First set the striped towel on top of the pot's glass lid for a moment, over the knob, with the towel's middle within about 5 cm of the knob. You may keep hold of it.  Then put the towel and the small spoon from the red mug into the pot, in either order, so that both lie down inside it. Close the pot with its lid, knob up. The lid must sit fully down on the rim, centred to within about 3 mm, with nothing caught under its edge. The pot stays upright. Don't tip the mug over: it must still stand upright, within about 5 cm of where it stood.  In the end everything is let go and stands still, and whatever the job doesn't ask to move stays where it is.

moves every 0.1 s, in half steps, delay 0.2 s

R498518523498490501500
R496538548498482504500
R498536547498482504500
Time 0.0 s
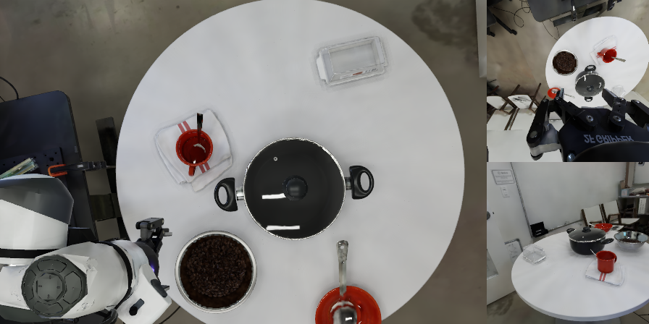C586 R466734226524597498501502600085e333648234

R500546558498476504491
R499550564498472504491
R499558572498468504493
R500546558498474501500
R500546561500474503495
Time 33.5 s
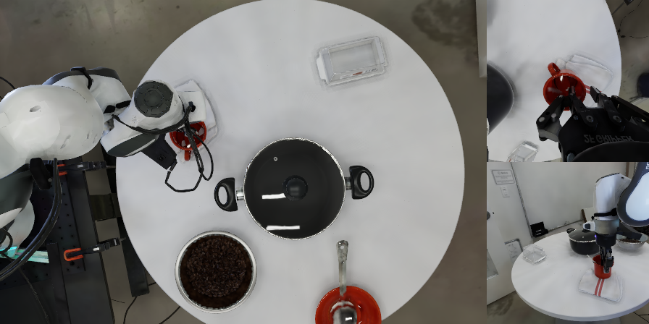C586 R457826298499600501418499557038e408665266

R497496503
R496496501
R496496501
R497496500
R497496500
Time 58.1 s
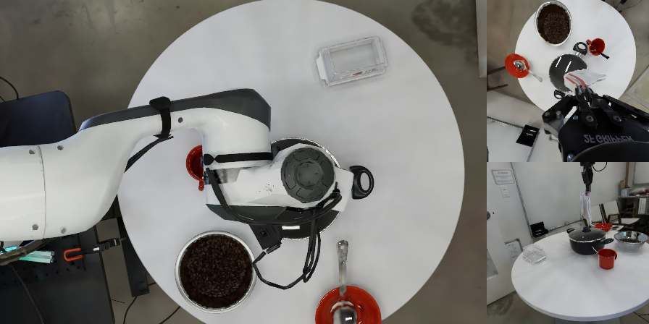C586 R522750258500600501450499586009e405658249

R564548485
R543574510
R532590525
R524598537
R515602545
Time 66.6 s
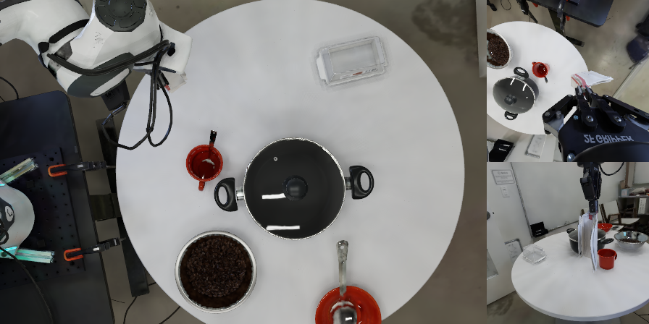C586 R452764317496600500450498587009e372645249

R495570507501496492491
R498580507502496490491
R500564506501496492491
R498568507501496492491
R498572510501498492491
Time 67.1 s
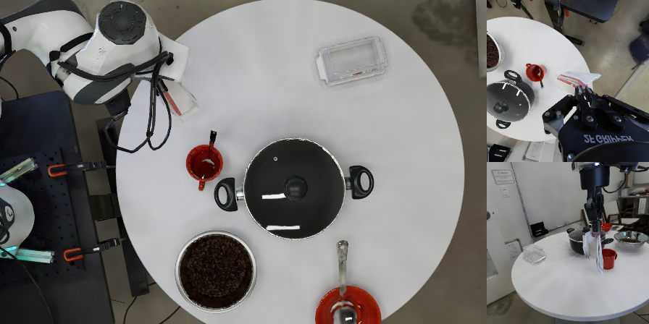C586 R450780316496600500450498586009e379647254

R496580511501498492491
R496564511501496492491
R492566518501496492491
R490568525502496493491
R486576530502496493491
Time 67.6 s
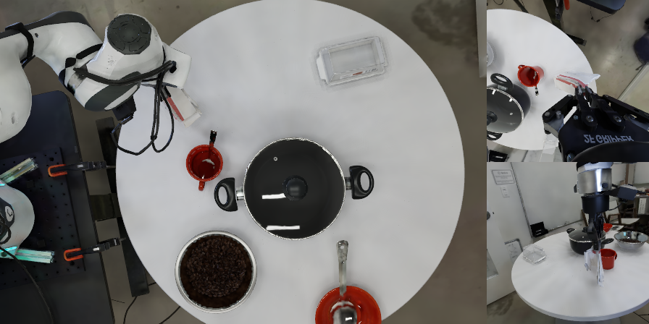C586 R450794317497600500450499587009e386651260

R488560529502496493491
R486564533502496493491
R486566539502496493491
R487572546502496493491
R491556542502496493491
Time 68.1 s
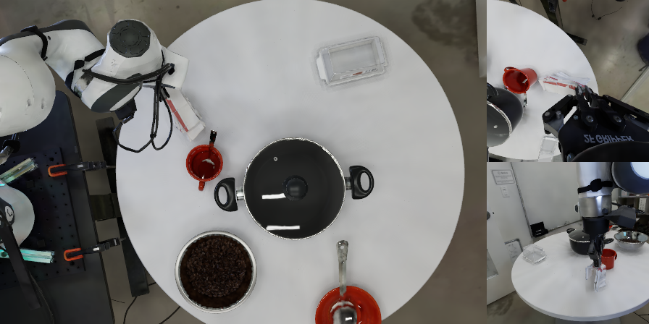C586 R447807320497600499450499587009e393656267

R493562541502496493491
R496568538502496493491
R496574538502496493491
R497562534502496493491
R500558531503496495491
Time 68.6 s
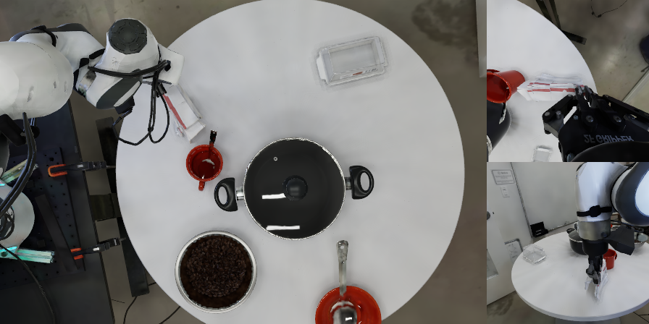C586 R444821324497600499450499587009e400664275

R503548529503496495491
R505538527503496492491
R505530525503496492491
R504524523503496492491
R504516523502496493491
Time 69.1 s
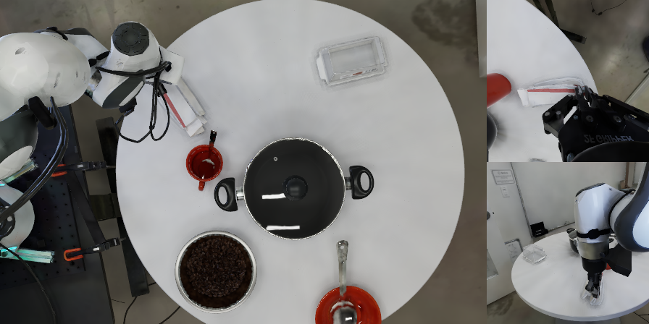C586 R443832327497600499450499587009e405672282

R505512522503496495491
R505508522503496495491
R504506520505496493491
R503508521505496493491
R501506520503496495491
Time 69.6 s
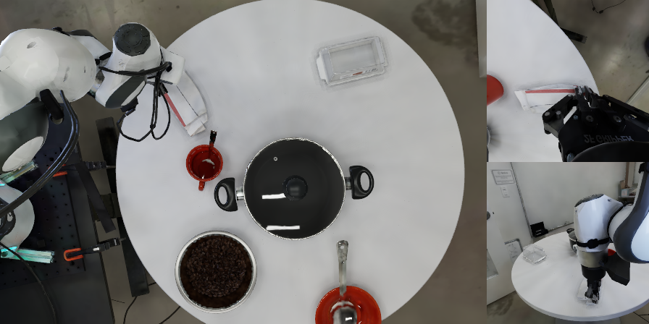C586 R443837328497600499450499587009e406675284

R500502518503496495491
R502500517502496493491
R500500516502496493491
R500500516503494495491
R500498516503494495491
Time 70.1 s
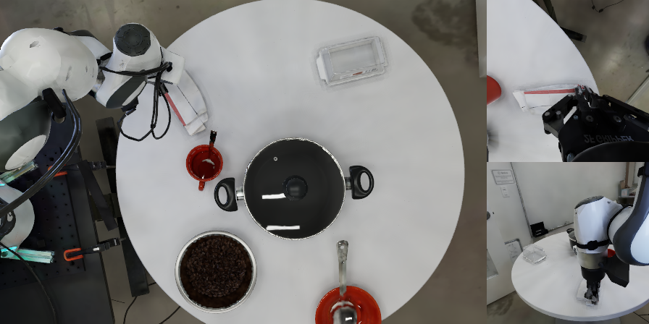C586 R443838328498600499451499587009e406676285

R500500513502496496491
R499500508
R500500506
hold
hold
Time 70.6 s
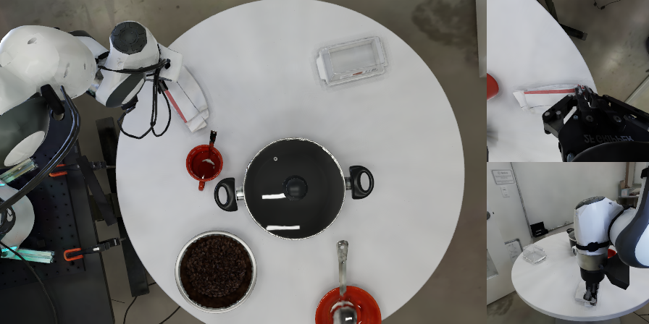C586 R443838330500600500449500586009e406677286

hold
hold
R500498497500500500521
R500498497500500500521
R500498497500500500521
R500498497500500500512
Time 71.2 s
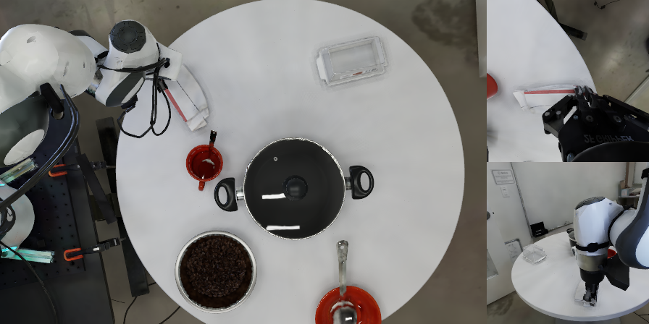C586 R443838330500600500449500586018e406677286

hold
hold
hold
hold
hold
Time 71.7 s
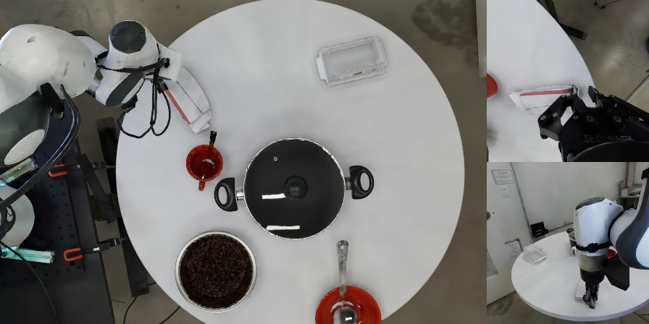C586 R443838330500600500449500586030e405675285

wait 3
R500466500
R500434500
R499390498
R493354492
R487330488498500504505
R481320484498500504505
R483322475498500504508
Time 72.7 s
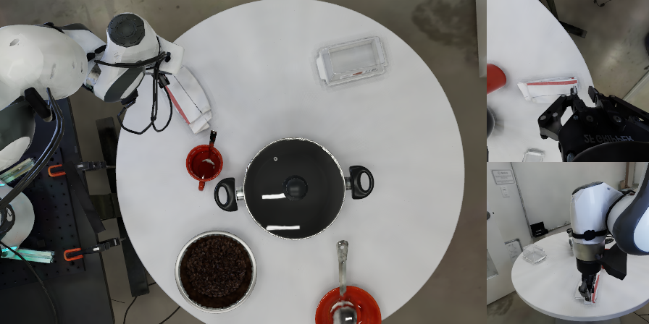C586 R446821332502600501449500586033e399667279

R490328467
R516354444500498506507
R540378426500498506500
R554420419501498507507
R557456419501498507500
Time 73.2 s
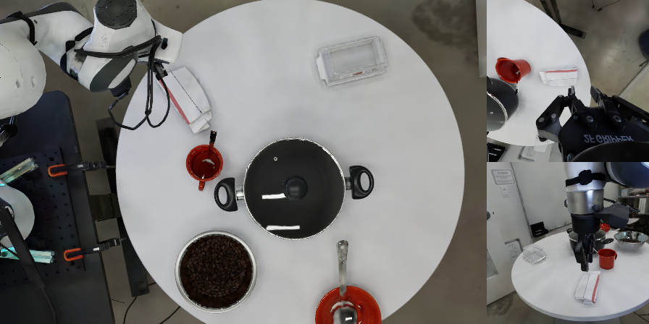C586 R452794326503600500450501586044e390654265

R555480426501496507500
R555492435499496508500
R555494442501496507500
R562494447501496507500
R544496468501496507500
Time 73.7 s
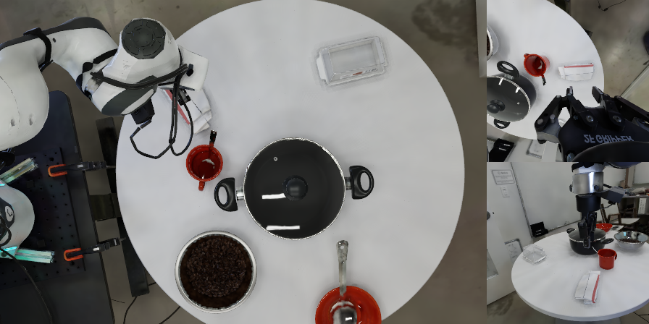C586 R464791312503600500450502587047e389652259

R546498468502498509506
R551500467502498509506
R561500458502496509505
R548500470501496507500
R552502469501496507500
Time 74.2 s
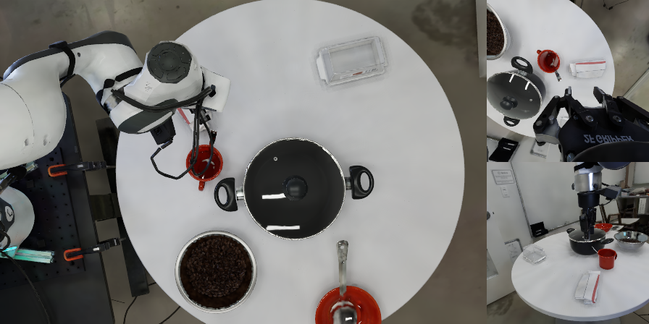C586 R476790302503600499450502587053e393653257

R554502467504496507500
R564502461504496507500
R551502470504498507500
R554502467504498507506
R556502467504496507506
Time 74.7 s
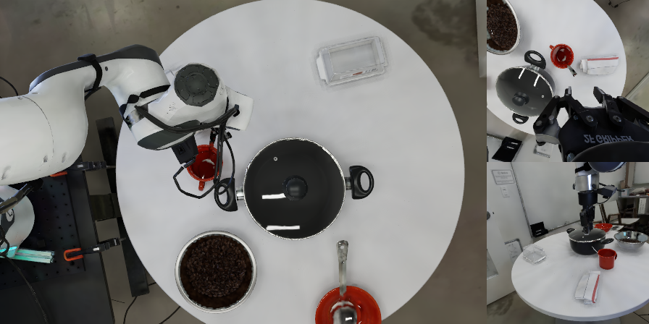C586 R486790292503600499450502587054e397655256

R565500462504496507505
R550500473504496507500
R553502470504496507500
R558502469504496507500
R568502463504496507500
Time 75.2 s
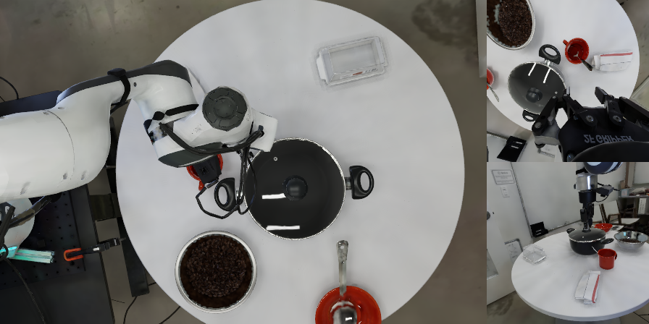C586 R496790284503600499450503587059e402657254

R552502474504498507500
R556504473505498506506
R559504470505496506506
R568504463507496508500
R554502474507496508500
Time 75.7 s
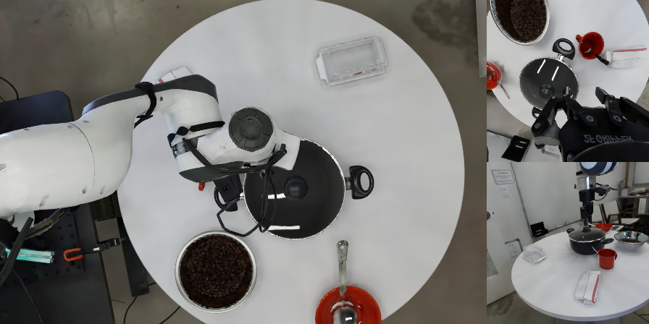C586 R506790276503600498450503587066e408661253

R557504472507496508500
R562504471505496506500
R566504470505496506500
R556504479505496506500
R550504481507496508507
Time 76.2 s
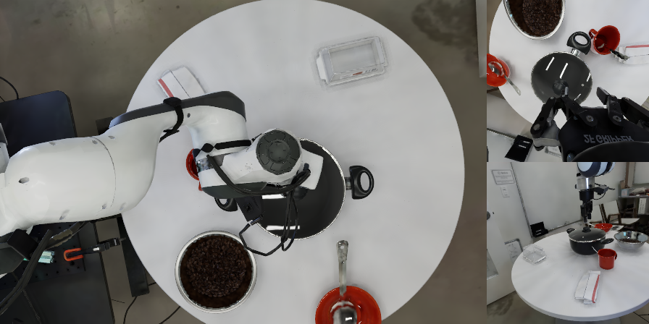C586 R517790266503600498450503587066e413665251

R543506489508496506507
R540504492508496506505
R534504494508496506500
R529504497507496505500
R523502502507496505500
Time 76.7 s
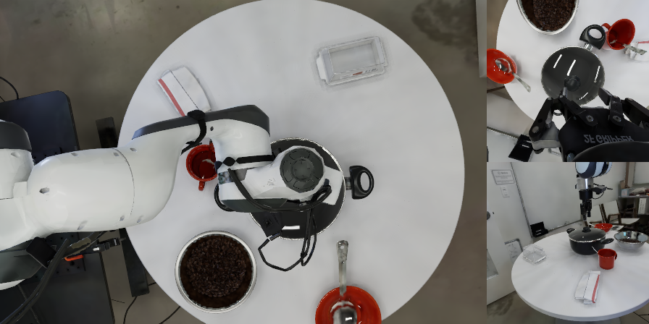C586 R525790260502600498450503587073e418669250

R520502504507496505500
R518502506508496506500
R517502504508496506500
R517502504508496506500
R512502508508496506500
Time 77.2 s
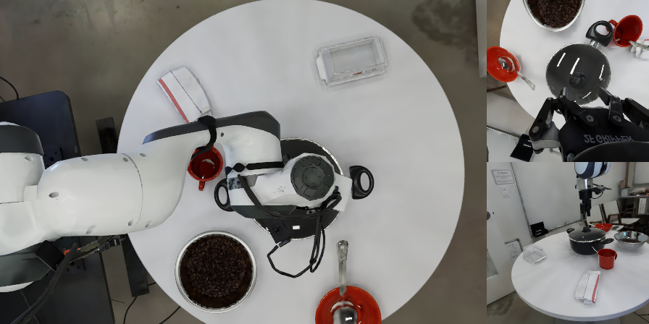C586 R529790257502600497450503587073e420671249

R508502512508496506500
R503502516507496505500
R502502517507496505500
R500502518507496505500
R500502518507496505500
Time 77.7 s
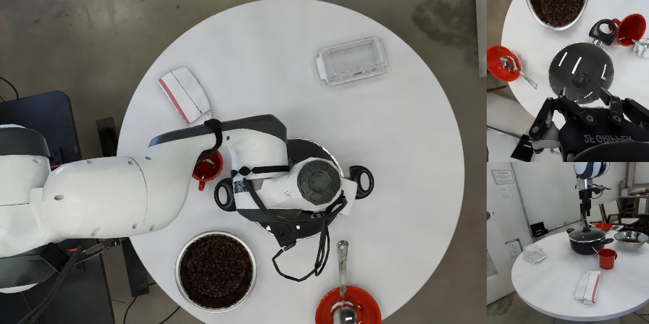C586 R530790256502600498450503587073e422673248

R500502516507496505500
R500502513505498503500
R499500508
R500500506
hold
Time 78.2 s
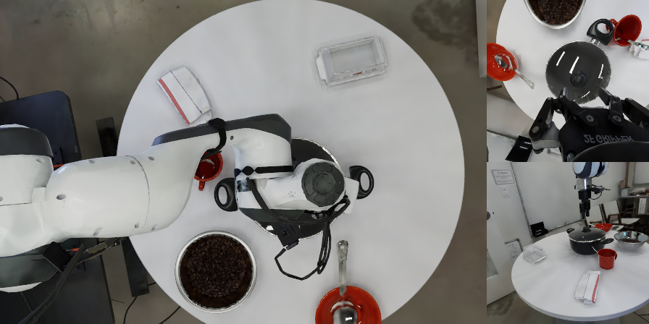C586 R530790258500600500449500586073e422674249

hold
hold
hold
hold
hold
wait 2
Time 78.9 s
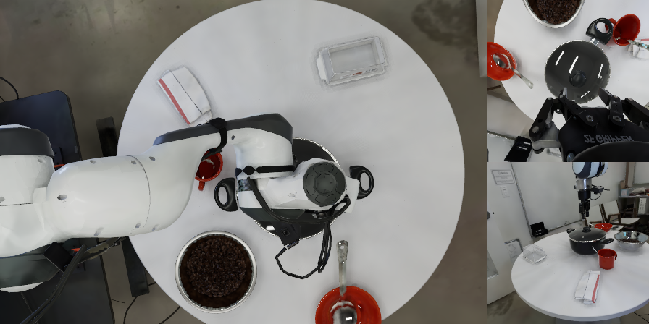C586 R530790258500600501449499586073e423674249

hold
R499526498
R500546497
R500552497
R503558497
R507554499
R510548499
R510540499
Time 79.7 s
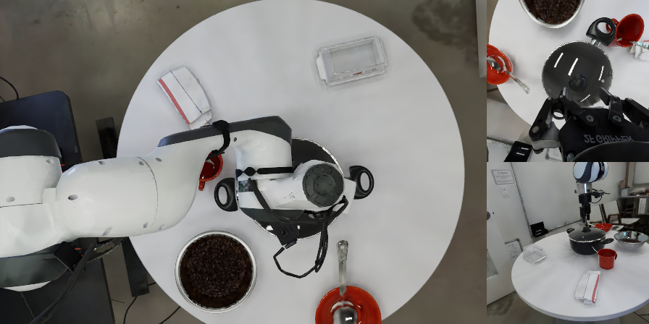C586 R529799258498600501449498586073e425677249

R511534501
R511528501
R511524501
R513524500
R513524500
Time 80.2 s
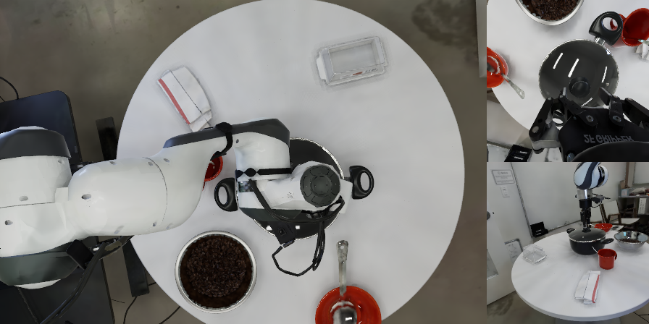C586 R529804258498600501449498586073e427679249

R513522500
R514516501
R514510501
R514506501
R514504501
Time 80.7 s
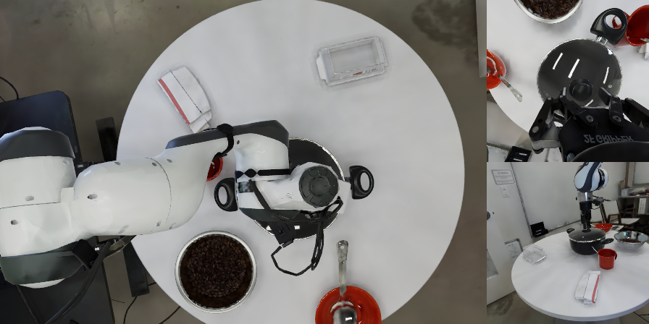C586 R529806258498600501449498586073e428681249

R513504502
R510506502
R506504500
R503504500
hold
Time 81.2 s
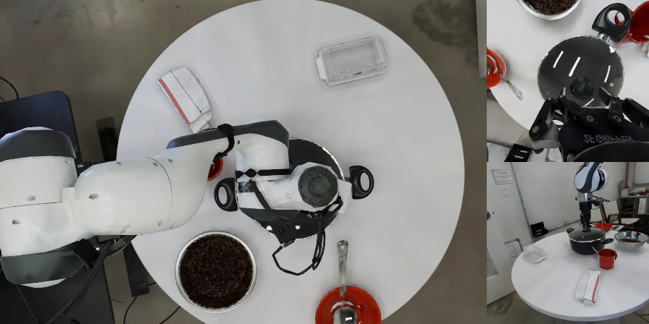C586 R530807258500600501449499586073e428681249

hold
hold
hold
R500498500500500500460
R500498500500500500460
R500498500500500500460
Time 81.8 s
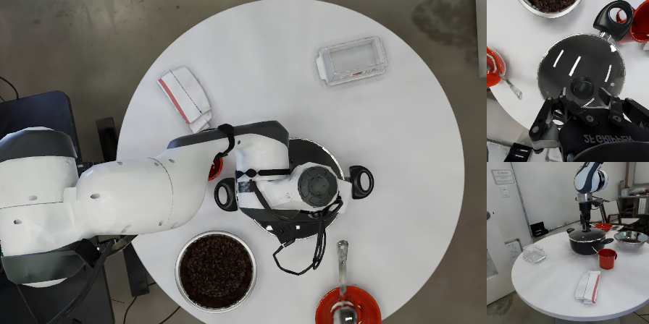C586 R530807258500600501449499586065e428681249

R497500500498500501460
R497500500498500501460
R499500498498500501460
R499500498498500501460
R499500498498500501460
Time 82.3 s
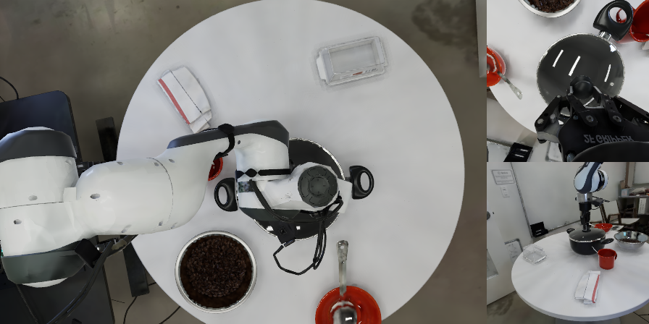C586 R531807258500600501449499586045e428681249

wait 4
R499468498498496501490
R497438500498492501490
R491402521500486500490
R487370543499480498490
R476378568499480498490
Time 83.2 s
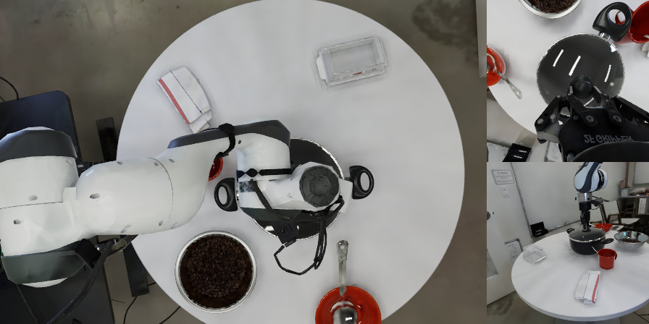C586 R530805258499600501447498585045e427680249

R468400585499480498490
R460432592499482498490
R456458590499484498490
R455472586496488498490
R455476583496490498490
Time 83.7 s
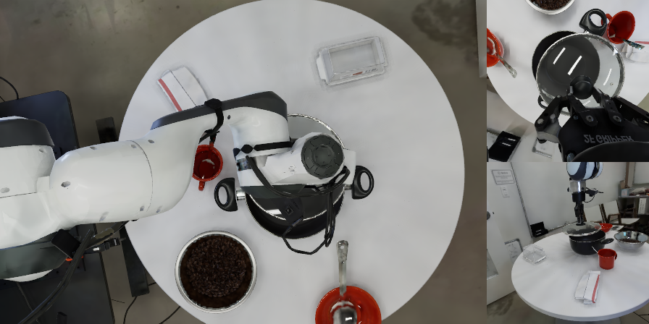C586 R528792274499600502437498578045e423675253

R458472583497490497490
R460468585499490496490
R462466585499490496490
R464466584498492494490
R464466584498492494490
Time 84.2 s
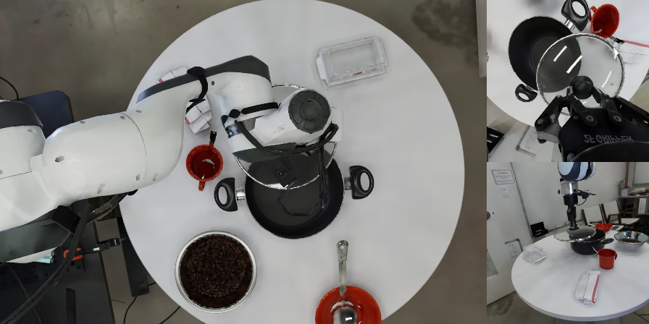C586 R522793292498600502431497572045e421675258

R465466585498492494490
R466468587498492494490
R469468587499492496490
R472468587499490496490
R476472589499490496490
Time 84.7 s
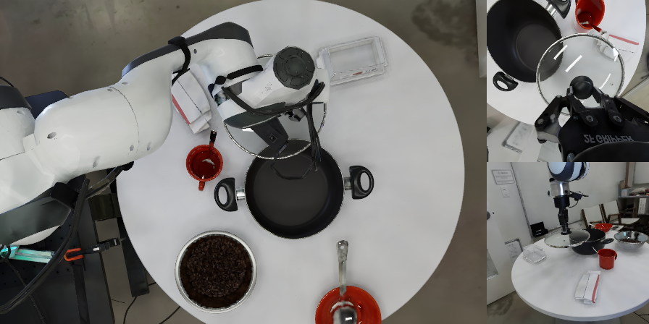C586 R515793309498600501426497567045e419675264

R479476589498490494490
R479482589496490495490
R486510578497492497490
R489534567497496497490
R497550555499498496490
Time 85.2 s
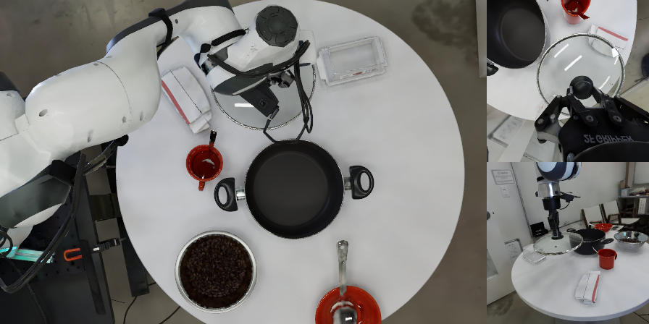C586 R509793326498600501420498560045e418677269

R506566534
R515574524500500494490
R519578516502502493490
R520580511501502492490
R522578510501502492490
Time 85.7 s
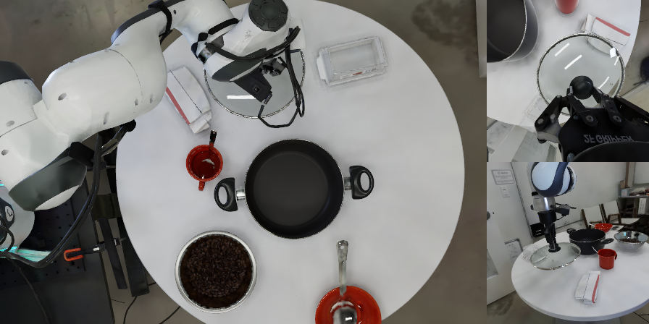C586 R506808331496600500419497559045e421684274

R522572510501502492490
R522546510501504492490
R523534512501504492490
R523524512501504492490
R523518509501502492490
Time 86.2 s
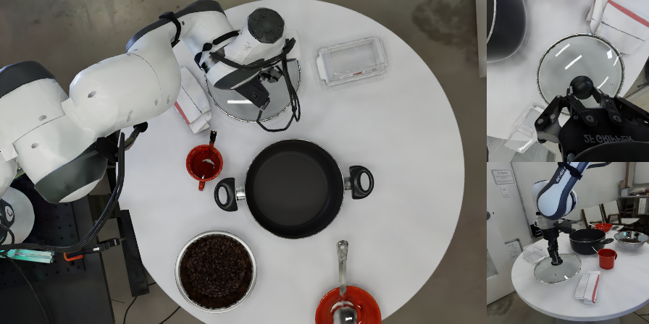C586 R506825331496600500419497559045e425694276

R522516510501502492490
R521512509501502492490
R521508509501502492490
R521504509501502492490
R519500507501502492490
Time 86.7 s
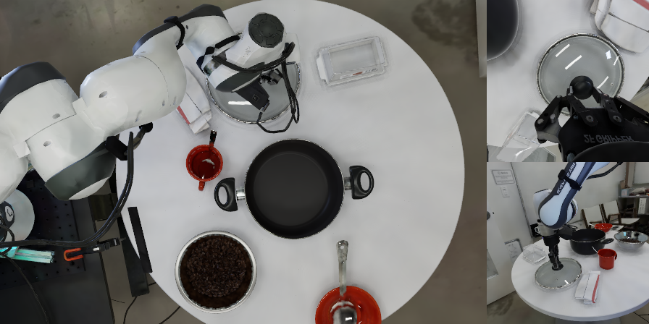C586 R506831332496600500419497559045e427698277

R519500507501502492490
R516502507501502492490
R515502505499502493490
R512500505500502494490
R512500505500502494490
